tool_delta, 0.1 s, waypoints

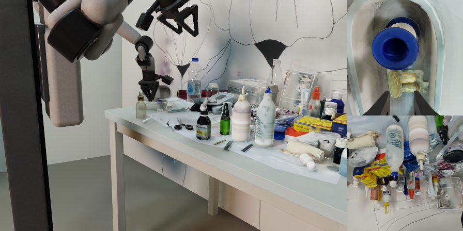R 35 32 990, 51 82 27, -44 -3 90, 89. L -98 350 1561, 7 99 13, -33 14 -93, 18. Camera 401, 0 27 96, 100 -1 0

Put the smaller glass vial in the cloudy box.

L517502471499499497499
